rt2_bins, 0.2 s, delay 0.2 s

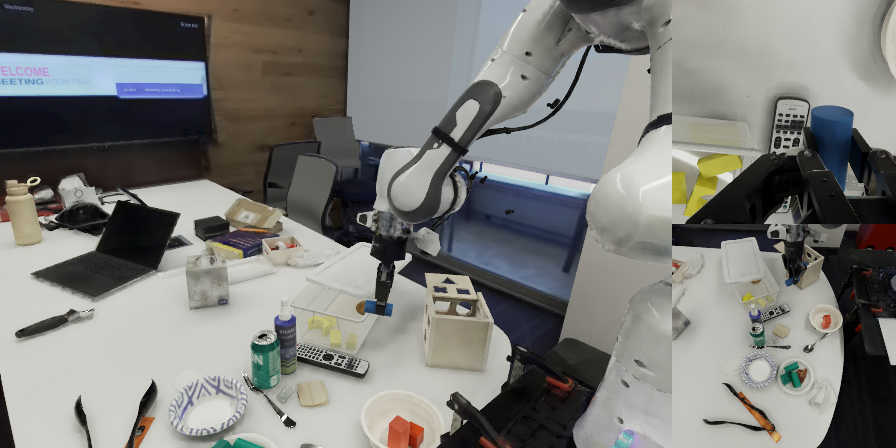R 479 -18 186, -5 14 -99, -59 79 14, 27. Camera -38 571 649, 71 -62 -33, -65 -76 2

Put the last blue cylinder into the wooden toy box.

0 119 92 127 129 127 99 254
